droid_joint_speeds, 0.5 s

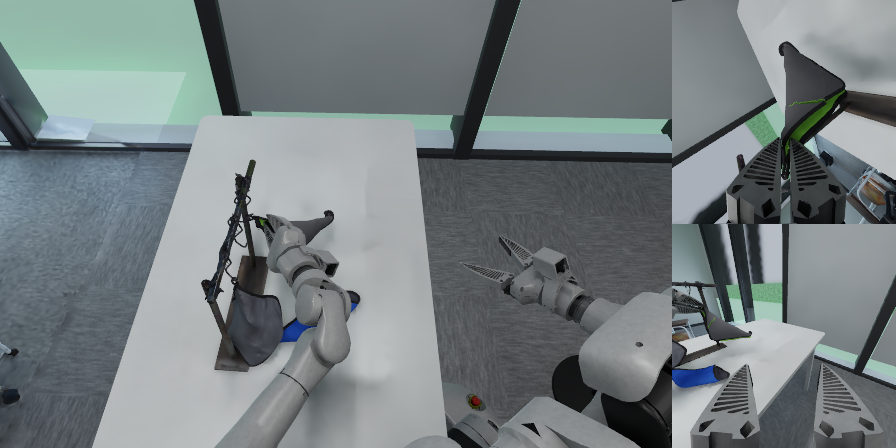R joints -129 4 8 -164 5 -18 6, 337 -264 217, 93 -1 -37, -1 -100 0, 119. L joints 0 59 78 -128 68 41 -47, 675 116 264, 92 -15 -36, -20 59 -78, 12. Camera 53 363 1107, 50 -35 -79, -57 -82 0

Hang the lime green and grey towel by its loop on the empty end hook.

[0.00, 0.00, 0.00, 0.00, 0.00, 0.00, 0.00, 0.01, 0.02, 0.02, 0.00, 0.03, -0.04, -0.02, 0.07, 1.00]
